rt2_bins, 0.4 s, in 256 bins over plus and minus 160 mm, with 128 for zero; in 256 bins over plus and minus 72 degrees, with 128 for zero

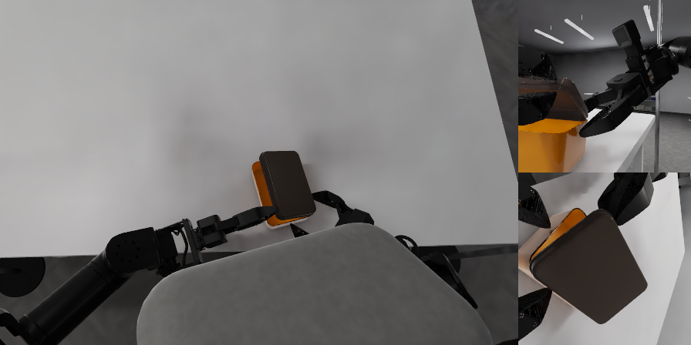R 304 -88 50, 50 68 -54, 82 -58 4, 78. L 290 -17 121, 31 -95 2, 0 -2 -100, 12. Camera 145 15 885, 29 -1 -96, -3 -100 0

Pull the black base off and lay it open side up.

0 129 128 128 128 128 128 48 127 134 132 128 128 128 255
